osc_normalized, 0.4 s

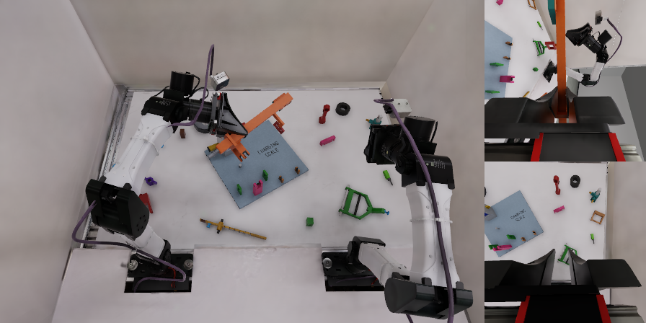R 260 -323 267, 76 2 -65, 2 -100 -1, 27. L 279 43 337, -2 -97 -25, -27 -23 93, 16. Camera -169 41 950, 50 1 -87, -1 -100 -1

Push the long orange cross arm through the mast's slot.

[0.000, 0.000, 0.000, 0.000, 0.000, 0.000, 0.43, -0.015, -0.101, -0.084, 0.025, -0.452, -0.142, 1.00]
